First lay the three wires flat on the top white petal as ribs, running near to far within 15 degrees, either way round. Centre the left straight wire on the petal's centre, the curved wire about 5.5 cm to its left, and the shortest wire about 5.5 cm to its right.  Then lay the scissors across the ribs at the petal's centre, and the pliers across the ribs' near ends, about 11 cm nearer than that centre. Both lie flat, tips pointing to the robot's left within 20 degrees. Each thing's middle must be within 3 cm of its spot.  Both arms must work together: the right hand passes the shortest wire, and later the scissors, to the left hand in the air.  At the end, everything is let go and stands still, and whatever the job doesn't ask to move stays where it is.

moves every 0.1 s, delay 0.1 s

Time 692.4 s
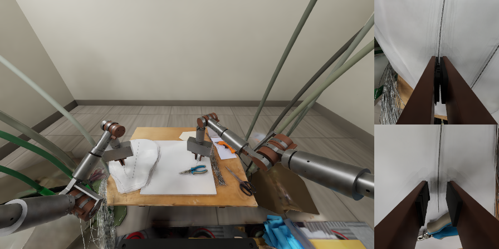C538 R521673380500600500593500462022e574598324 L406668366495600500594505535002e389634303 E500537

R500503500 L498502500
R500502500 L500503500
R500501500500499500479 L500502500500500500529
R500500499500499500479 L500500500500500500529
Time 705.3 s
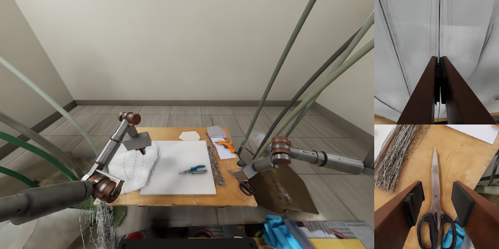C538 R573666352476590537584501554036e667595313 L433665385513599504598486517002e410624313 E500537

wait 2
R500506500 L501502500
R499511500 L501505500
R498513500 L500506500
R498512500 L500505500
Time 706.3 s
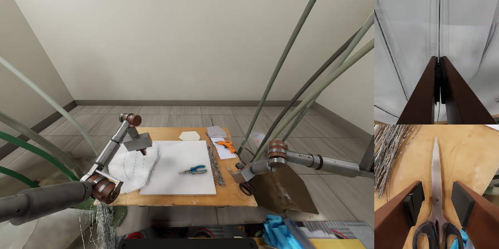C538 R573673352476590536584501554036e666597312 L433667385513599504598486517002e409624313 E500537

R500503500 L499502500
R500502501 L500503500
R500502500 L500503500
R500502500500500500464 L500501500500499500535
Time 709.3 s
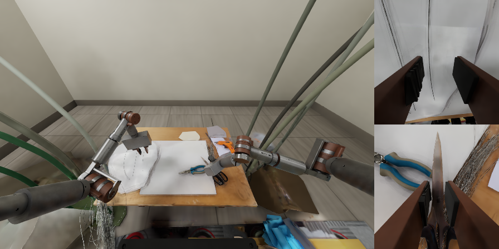C538 R531664361473584547580493560018e628614321 L433664385513599504598486517036e407623314 E500537

R425491483497501502490e417530479
R432491476495501501490e420523474
R441492471494502501490e427516470
R450493469493502500490e437510470
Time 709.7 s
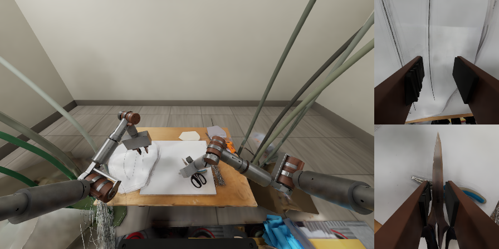C538 R500660352473586543581496558018e592625311 L433664385513599504598486517036e406623314 E500537

R461495471492501500490e448504473
R472495476494500500490e463502478
R484498485496500500490e478500486
R493499493e491500495
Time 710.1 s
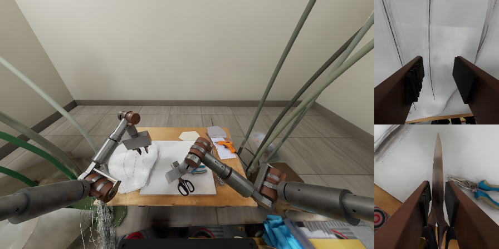C538 R489659343474590536582500558018e576627302 L433664385513599504598486517036e406623314 E500537

hold
hold
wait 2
L503500499e500501500
L510498497499498499500e502500500
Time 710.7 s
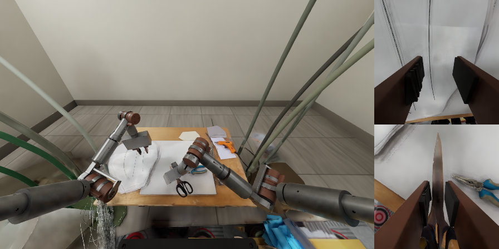C538 R488659342474590535582501558018e574627301 L433664385513599504598486517036e407623314 E500537

L520497493497496498500e505498501
L529495489496494498500e507497502
L536494485496493498500e509497502
L540493481495492498500e510496502
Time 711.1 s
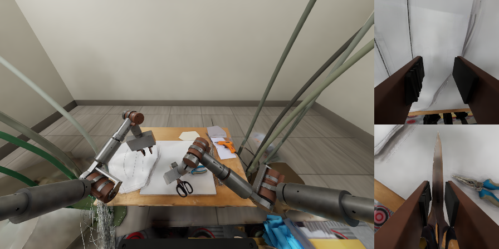C538 R488659342474590535582501558018e574627301 L443662381515599501595485526036e409622315 E500537

L543492477493492499500e511494503
L543491474492492500500e513493504
L542491472492491501500e513493503
L540492470493491501500e513494502
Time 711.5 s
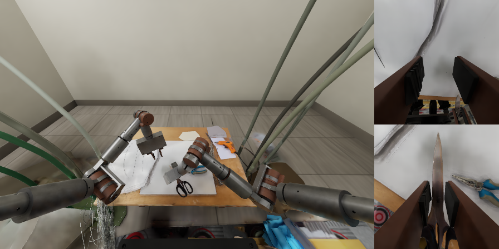C538 R488659342474590535582501558018e574627301 L461658371517598492591487540036e413620316 E500537

L535493469493492502500e512495501
L530494471493493503500e511494502
L526494474494493503500e510494502
L520495477495494503500e508496501
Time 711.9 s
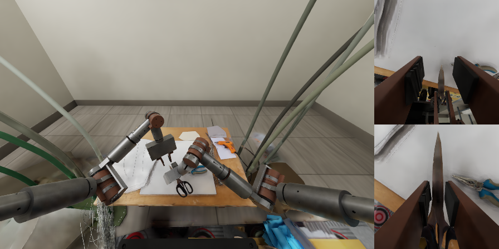C538 R488659342474590535582501558018e574627301 L477655358516597483584496555036e419617317 E500537

L514497483497496502500e506497501
L508498491498498501500e504498500
L503500496e502499500
hold
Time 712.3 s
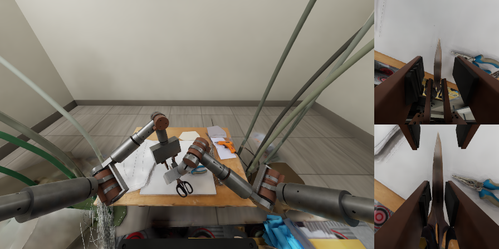C538 R488659342474590535582501558018e574627301 L481654353515597480582500558036e420616317 E500537

hold
hold
hold
L501506499500500500493
L502511498500500500493
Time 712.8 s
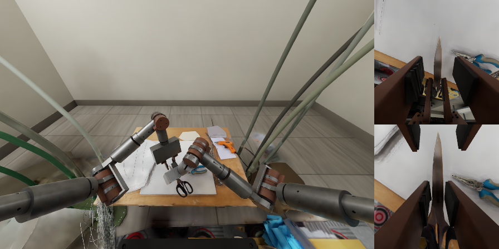C538 R488659342474590535582501558018e574627301 L481654353515597480582499558034e420616317 E500537

L500507498
Re503495508 L500507498e491499504
Re504494510 L502509498e490498505
R500499502 L500509499
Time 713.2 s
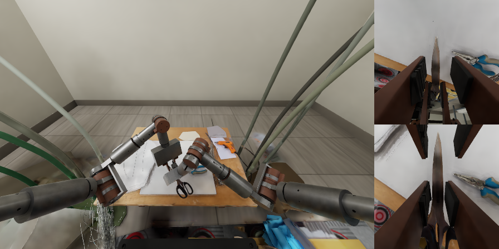C538 R488659342474590535582501558018e574627302 L482658352515597480582499558030e419617317 E500537

L500506499
L500504499
L500502499500500500470
Re503495507 L500500500500500500470e496497503
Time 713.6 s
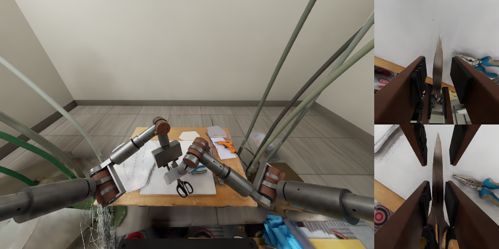C538 R488659342475590535582501557018e575626303 L482660352515597480582500558021e418617318 E500537

Re503496506 L500500500500500500489e496497504
L499501500500500501489
L500500500500500500489
R501500500500500500520
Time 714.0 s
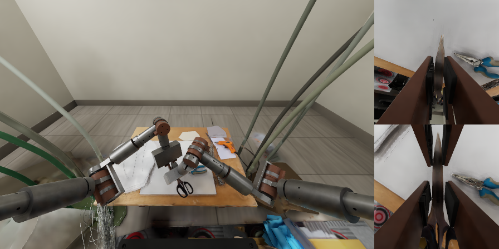C538 R488659342475590535582501557018e576625304 L482660352515597480582500558012e417617318 E500537

R500500500500500500520
R500499499500501500510
hold
R501497499e504494509 Le494495505
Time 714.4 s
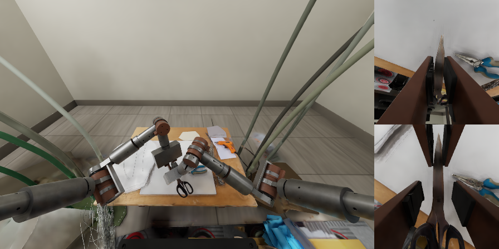C538 R488659342475590535582501557037e576625304 L482660352514597480582500558012e417617318 E500537

R502494498e505492511 Le493494506
R503493499
R501496499
R500496500
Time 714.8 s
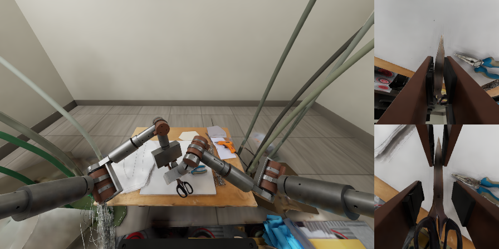C538 R488657341474590535582501557037e576623307 L482661352514597480582500558012e415616319 E500537

R501495500
R500495500e502493508 L500499500
R500496500e503492509 Le495494505
R501496501 Le494494505
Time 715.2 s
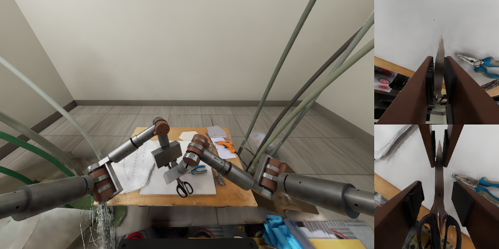C538 R488654341474590535582501557037e576622308 L482660351515597479582500558012e415615320 E500537

R501496501
R500498501
R500494500 L500496500
R500488500 L500494500
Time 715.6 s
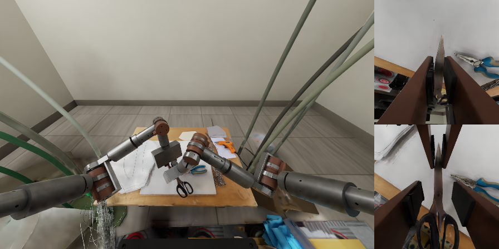C538 R489653341475590535582501557037e577620310 L482660352515597480582500558012e414614321 E500537

R500491501e501492507 L500496500
R500498500e502495506
hold
hold
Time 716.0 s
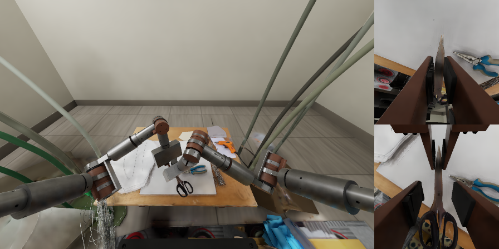C538 R488650341475590535582501557037e576618311 L482659352514597480582500557012e414614321 E500537

hold
hold
hold
hold
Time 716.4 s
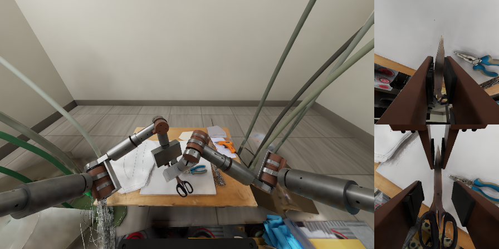C538 R489650341475590535582501557037e576618312 L482659352514597480582500558012e413614321 E500537

L498500504501498500490e499501500
L490498515502493500490e496504498
L477497528502486499490e491508496
L464497539502479498490e486511494
L450500544502473498490e483515491
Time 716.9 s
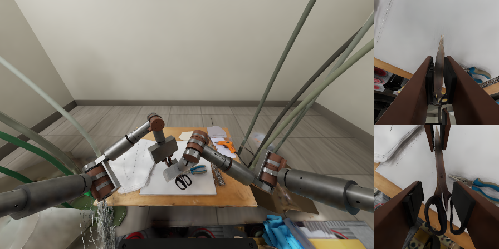C538 R489650341475590535582501557037e576618312 L473657363519597486569497572012e410616319 E500537

L436503545502469499490e482517489
L423506541500466500490e481517488
L415509532499465501490e481516487
L413512522499466502490e483516486
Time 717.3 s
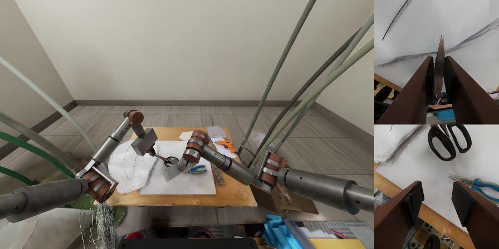C538 R489650341475590535582501557037e576618312 L445659378523597497533496594012e404622315 E500537

L417514512498469502490e485514486
L428513503497473502490e488511489
L444510498497480502490e491508491
L467506498499488501490e495505495
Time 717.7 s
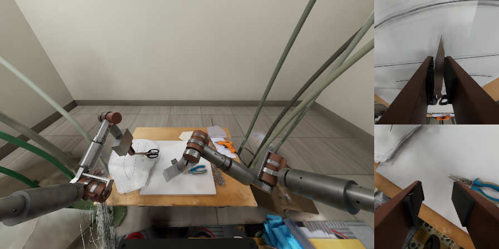C538 R489650341475590535582501557037e576618312 L410664381519598503487500599012e398628310 E500537

L488503499500495500490e498502498
L498501499
hold
hold
